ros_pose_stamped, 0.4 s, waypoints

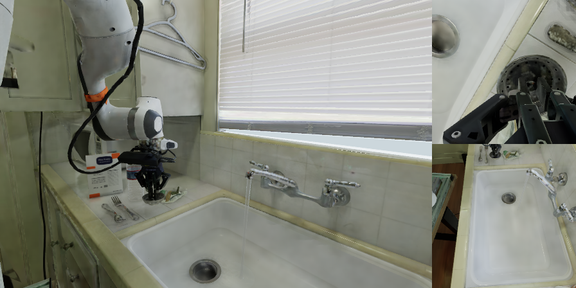R 384 363 244, 2 2 -100, -63 77 0, 14. Camera 130 -351 567, 59 79 -18, 80 -60 1
pose: {position: {x: 0.3837, y: 0.3633, z: 0.2442}, orientation: {x: -0.336, y: 0.942, z: 0.005, w: 0.013}}
gripper: {position: 0.0139}

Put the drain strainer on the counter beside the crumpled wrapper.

pose: {position: {x: 0.3784, y: 0.3967, z: 0.2330}, orientation: {x: -0.338, y: 0.941, z: 0.002, w: -0.001}}
gripper: {position: 0.0004}
